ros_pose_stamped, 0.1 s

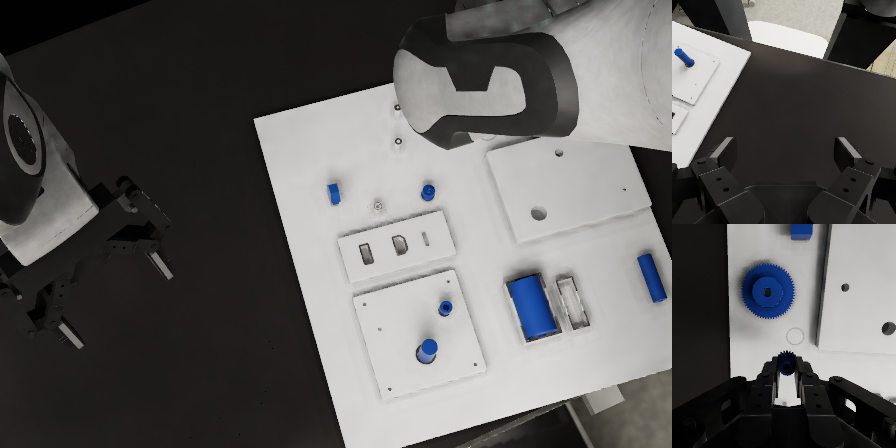R 502 -284 82, -1 0 -100, -100 9 1, 14. L 421 119 189, -46 -12 -88, -26 97 0, 85. Camera 168 33 1017, 28 -13 -95, -42 -91 0
right_pose: {position: {x: 0.5016, y: -0.2839, z: 0.0816}, orientation: {x: 0.674, y: -0.739, z: -0.005, w: 0.003}}
right_gripper: {position: 0.0142}
left_pose: {position: {x: 0.4206, y: 0.1192, z: 0.1894}, orientation: {x: 0.128, y: -0.961, z: 0.030, w: 0.243}}
left_gripper: {position: 0.0849}

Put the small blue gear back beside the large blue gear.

right_pose: {position: {x: 0.4920, y: -0.2925, z: 0.0682}, orientation: {x: 0.651, y: -0.759, z: -0.002, w: -0.001}}
right_gripper: {position: 0.0003}
left_pose: {position: {x: 0.4207, y: 0.1192, z: 0.1893}, orientation: {x: 0.128, y: -0.961, z: 0.031, w: 0.243}}
left_gripper: {position: 0.0850}
